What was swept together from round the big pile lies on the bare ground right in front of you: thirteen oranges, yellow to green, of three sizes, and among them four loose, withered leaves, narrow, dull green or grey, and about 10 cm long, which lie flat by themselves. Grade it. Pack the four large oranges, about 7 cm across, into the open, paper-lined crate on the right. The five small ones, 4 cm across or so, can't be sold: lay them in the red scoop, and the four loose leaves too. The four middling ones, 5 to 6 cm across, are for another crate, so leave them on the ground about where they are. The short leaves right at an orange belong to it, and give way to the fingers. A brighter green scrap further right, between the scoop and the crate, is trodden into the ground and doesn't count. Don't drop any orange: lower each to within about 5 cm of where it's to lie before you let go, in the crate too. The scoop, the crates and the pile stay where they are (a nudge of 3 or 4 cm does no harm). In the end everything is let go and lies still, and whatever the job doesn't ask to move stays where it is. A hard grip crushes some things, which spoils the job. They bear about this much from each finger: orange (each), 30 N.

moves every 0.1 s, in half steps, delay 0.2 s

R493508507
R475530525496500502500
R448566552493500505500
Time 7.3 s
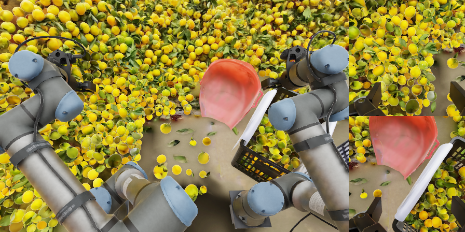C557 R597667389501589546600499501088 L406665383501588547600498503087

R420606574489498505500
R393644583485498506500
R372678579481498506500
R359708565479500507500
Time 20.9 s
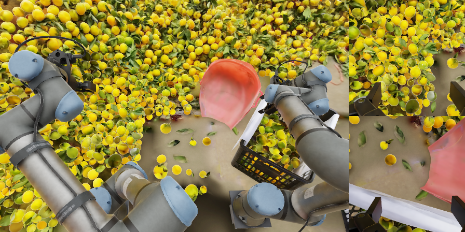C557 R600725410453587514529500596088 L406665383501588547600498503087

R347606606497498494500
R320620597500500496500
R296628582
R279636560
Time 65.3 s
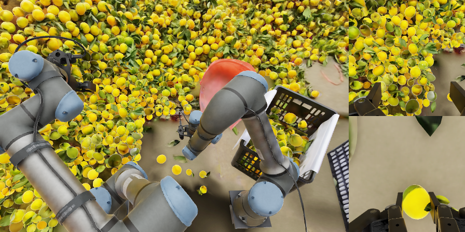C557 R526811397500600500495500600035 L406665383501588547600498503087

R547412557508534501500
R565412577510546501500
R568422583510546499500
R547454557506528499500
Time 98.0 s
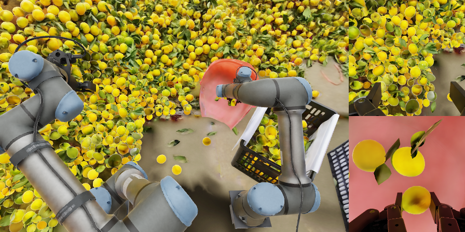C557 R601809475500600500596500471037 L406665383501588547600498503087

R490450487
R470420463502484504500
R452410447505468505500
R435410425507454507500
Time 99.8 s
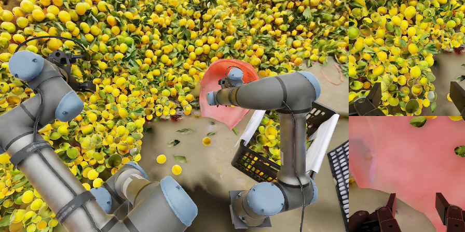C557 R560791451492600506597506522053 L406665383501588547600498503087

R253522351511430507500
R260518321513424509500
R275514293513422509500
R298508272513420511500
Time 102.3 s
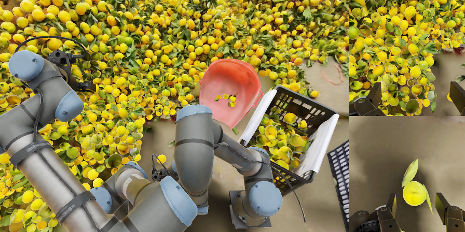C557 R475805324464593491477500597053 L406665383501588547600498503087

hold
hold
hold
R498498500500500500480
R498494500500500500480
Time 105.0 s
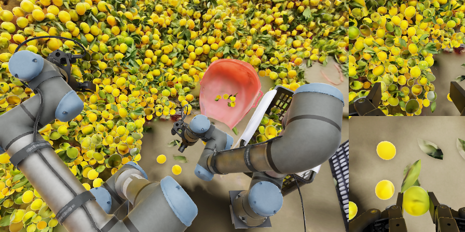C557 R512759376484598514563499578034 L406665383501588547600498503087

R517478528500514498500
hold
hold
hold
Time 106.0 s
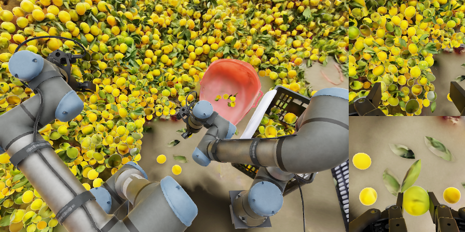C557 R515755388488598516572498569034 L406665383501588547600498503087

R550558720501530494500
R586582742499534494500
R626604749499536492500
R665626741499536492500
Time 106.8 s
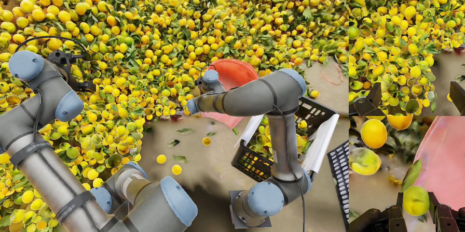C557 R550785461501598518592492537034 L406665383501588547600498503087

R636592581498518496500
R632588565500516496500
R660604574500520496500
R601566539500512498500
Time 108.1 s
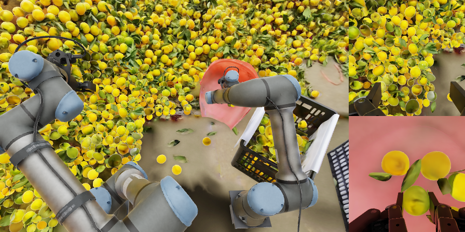C557 R586809481507598516597490522043 L406665383501588547600498503087

R489434477496484496500
R483436472493468495500
R479446460491456493500
R477452454491456493500
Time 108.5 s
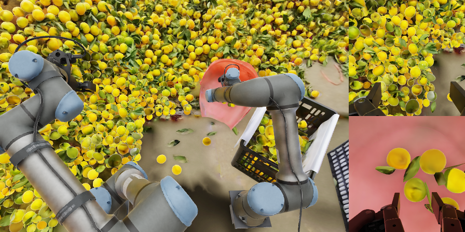C557 R585800478507599514595489530043 L406665383501588547600498503087

R482470468495472495500
R490486487498486496500
hold
hold
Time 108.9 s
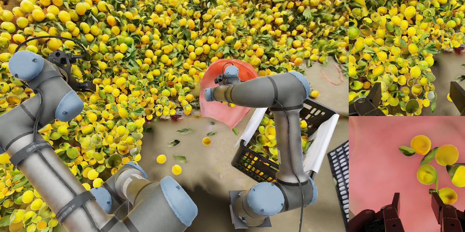C557 R582794472508599512587487548043 L406665383501588547600498503087

hold
R493498493500496500500
R477500474498484496500
R451502445493464493500
R430504418489444489500
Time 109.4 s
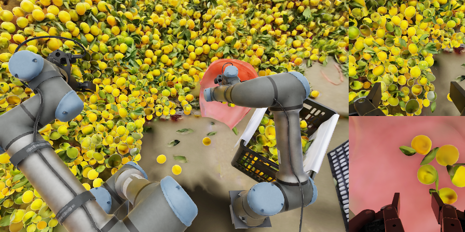C557 R581794471508599512585487551043 L406665383501588547600498503087

R419504395486430487500
R417504377484420486500
R422504364484416486500
R431502359482414486500
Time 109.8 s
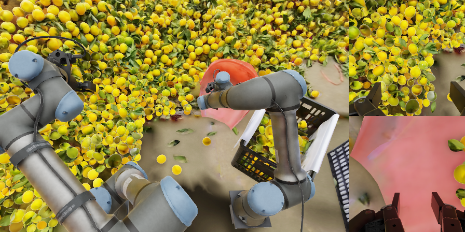C557 R565796450512599507552488585043 L406665383501588547600498503087

R446500361482416486500
R459498372484422486500
R473500390486432487500
R482498415489448491500
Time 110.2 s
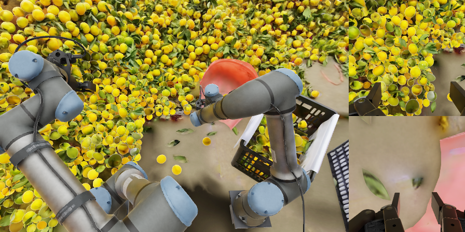C557 R556796425518598504502496600043 L406665383501588547600498503087

R492498447491466495500
R497498476496486498500
R499500494
hold
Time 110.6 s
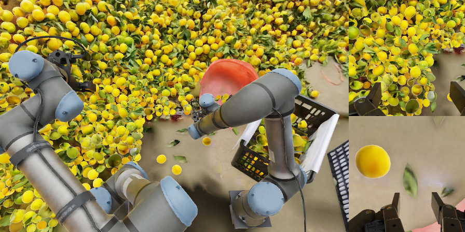C557 R554796416521598503483501598043 L406665383501588547600498503087

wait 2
R506534503
R523600503
R532628500
R526588497
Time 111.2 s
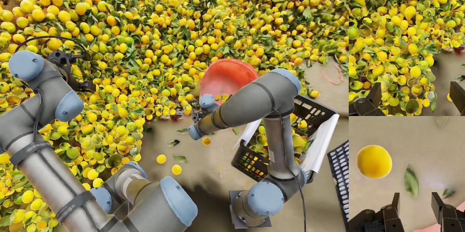C557 R555802417520598503483500598043 L406665383501588547600498503087

R510528499
hold
hold
hold
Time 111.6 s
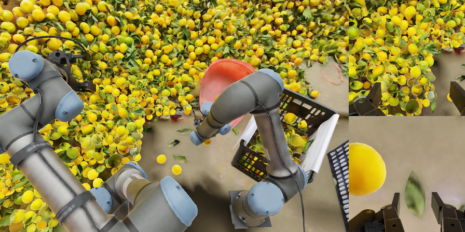C557 R558813417521598503483500599043 L406665383501588547600498503087

R502502500500500500494
R502502498500500500494
R502502498500500500495
hold
R500502500
hold
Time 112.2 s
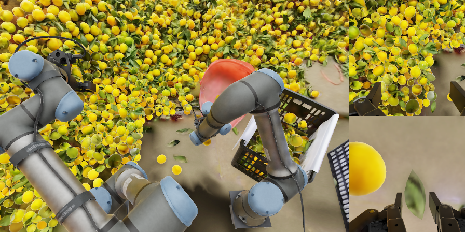C557 R558813416521598503483500599037 L406665383501588547600498503087

hold
hold
hold
R500502500
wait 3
R500502500
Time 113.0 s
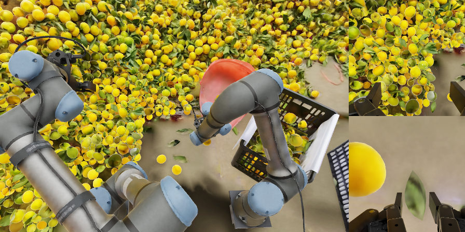C557 R558814416521598503483500599037 L406665383501588547600498503087

hold
hold
hold
R500502500
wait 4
R500498500
R500496498
R500494498
R500494498
hold
R500498498500500500490
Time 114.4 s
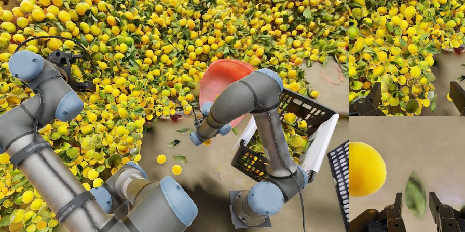C557 R558813416521598503483500599037 L406665383501588547600498503087

R500498500500500500490
R500498500500500500491
hold
hold
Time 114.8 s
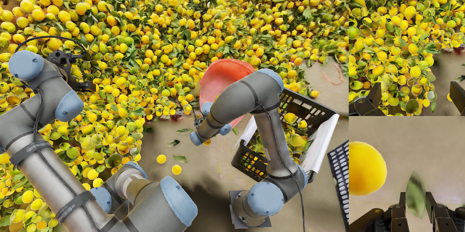C557 R558813416521598503483500599028 L406665383501588547600498503087

hold
R503476506
R507450511
R528422535500516500500
R549412555500534500500
R567414575502546500500
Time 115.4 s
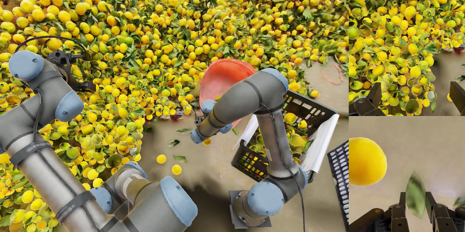C557 R560806418521598503484501599028 L406665383501588547600498503087

R572420578500546500500
R548454553500530500500
R521478526500514502500
hold
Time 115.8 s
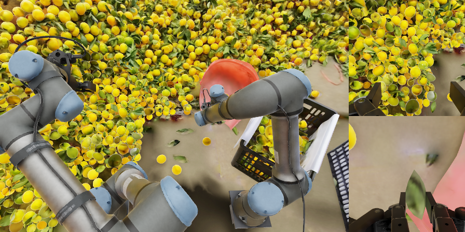C557 R572792431521598497512501599028 L406665383501588547600498503087

hold
hold
hold
R510510515500504500500
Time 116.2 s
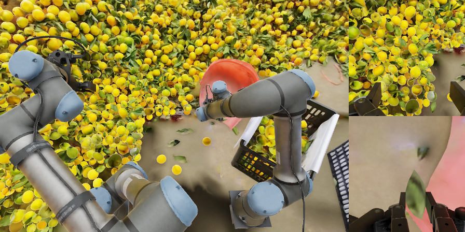C557 R572792431520598497512500599028 L406665383501588547600498503087

R536532554500510500500
R572562596500520500500
R600586619500526500500
R607590606500526500500
R585572575498518500500
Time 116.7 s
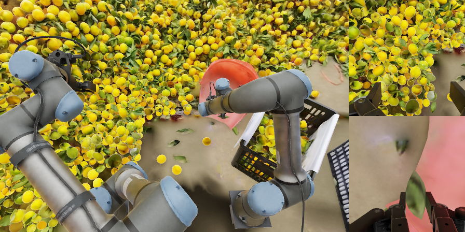C557 R582800445520598496521500598028 L406665383501588547600498503087

R544538531498508498500
R511512507
hold
hold
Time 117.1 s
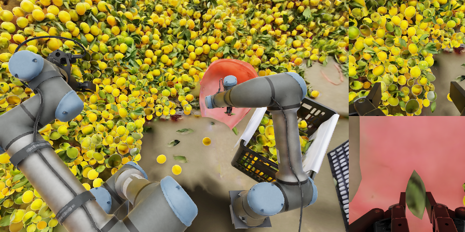C557 R593809454520598493529500596028 L406665383501588547600498503087

hold
R500502500500500500518
R500502500500500500518
R492478497500500500517
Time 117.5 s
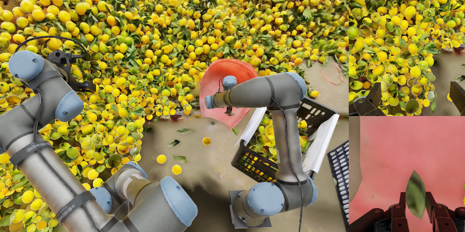C557 R592809454520598493529500596029 L406665383501588547600498503087

R485452494
R457422479501484506500
R438410465501470510500
R414410452500456514500
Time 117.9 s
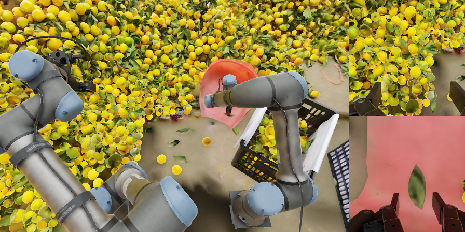C557 R590802453520598494528501596046 L406665383501588547600498503087

R410418450499456512500
R438450467499470508500
R472478487500488504500
hold
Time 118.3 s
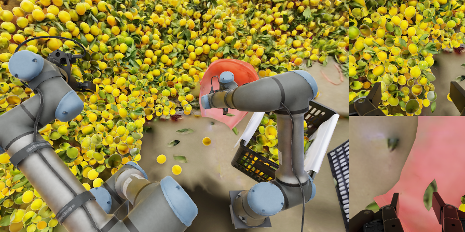C557 R575788444513599497502503600046 L406665383501588547600498503087

hold
hold
R479500496500498502500
R420506483502490504500
R338512456503478506500
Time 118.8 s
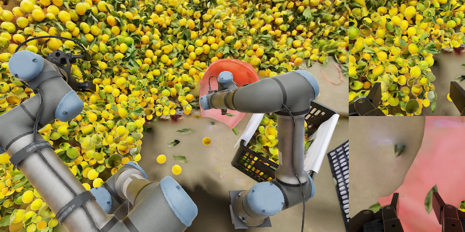C557 R575788444513599497502502600046 L406665383501588547600498503087

R268518424503468508500
R233520388501462512500
R225520355499458512500
R325510396499472508500
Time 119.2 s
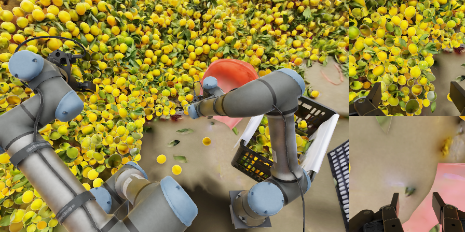C557 R539791433508600501485501599046 L406665383501588547600498503087

R346508387499474506500
R359510377499476508500
R335512348497470508500
R402506399497480506500
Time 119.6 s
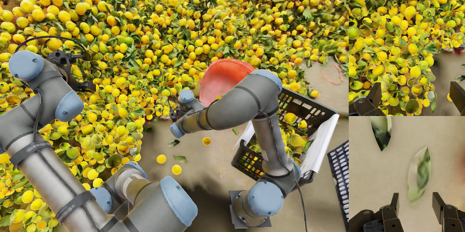C557 R505794410503600501466500594046 L406665383501588547600498503087

R456500453498490502500
R490498487
hold
hold
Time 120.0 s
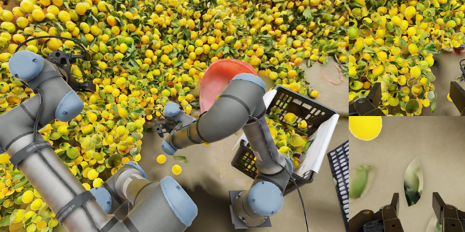C557 R493795397500600500458501591046 L406665383501588547600498503087

hold
R498534500500502500500
R498602502500506500500
R500632500500506500500
R502590500
R502528500
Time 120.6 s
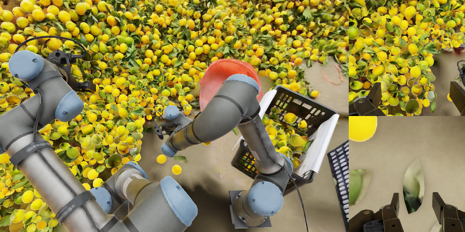C557 R493810397500600500461500592046 L406665383501588547600498503087

hold
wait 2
R500502500500500500494
R500502500500500500494
R500502500500500500494
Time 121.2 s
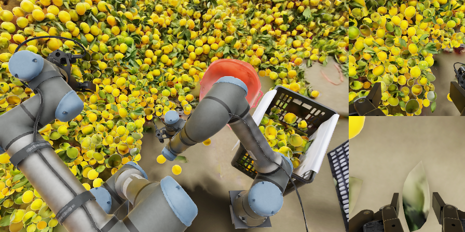C557 R493812397500600500461500592043 L406665383501588547600498503087

R500502500
R500502500
R500502500
R500502500
hold
R500502500
hold
R500502500
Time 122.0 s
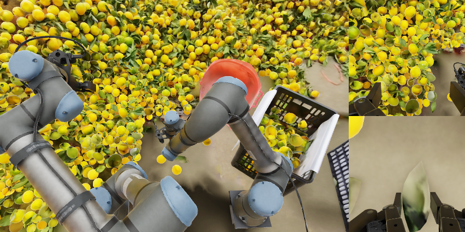C557 R493813397500600500461500592040 L406665383501588547600498503087

hold
R500502500
hold
hold
R500502500
hold
hold
R500502500
hold
hold
hold
R500502500
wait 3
R500500500
hold
R500498500
hold
R500498500500500500492
R500498500500500500492
R500498500500500500493
R502494498
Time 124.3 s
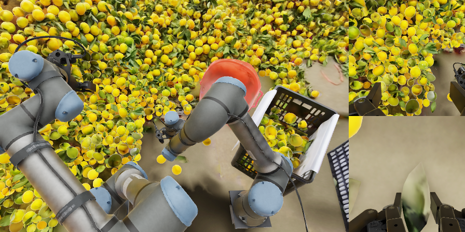C557 R493812397500600500461500592032 L406665383501588547600498503087

hold
R502494498
hold
hold
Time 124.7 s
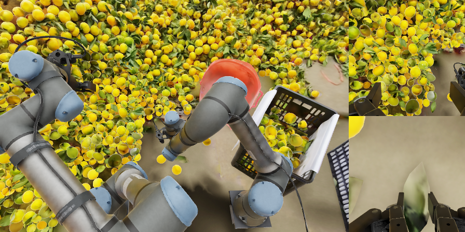C557 R493812397500600500461500592032 L406665383501588547600498503087

R507474505
R513452511
R538424532500516500500
R556414550500534500500
R574412566500546500500
